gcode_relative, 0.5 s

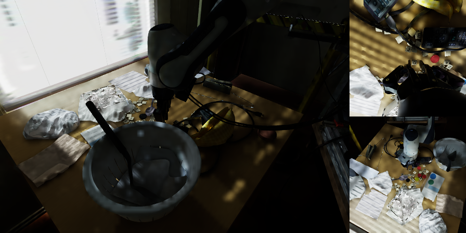R 666 -84 20, 0 -1 -100, 0 100 -1, 36. Camera 466 484 534, 20 -74 -64, -96 -28 2

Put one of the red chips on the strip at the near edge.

G91 G1 X-4.7 Y45.6 Z19.7 A0.3 B0.0 C0.0 S51.0
